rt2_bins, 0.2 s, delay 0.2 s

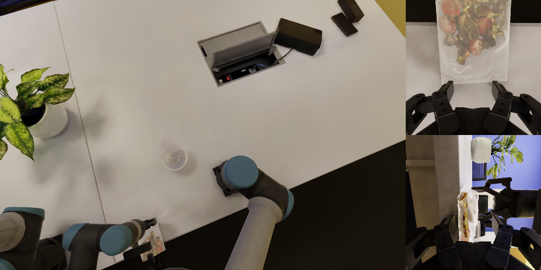R -159 14 22, 100 -3 0, 0 1 100, 57. L -39 10 23, 0 -1 -100, 2 100 -1, 60. Camera -19 -266 941, 26 -11 -96, -39 -92 0

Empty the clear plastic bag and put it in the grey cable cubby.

0 128 128 128 128 128 128 204 133 129 133 128 128 128 75
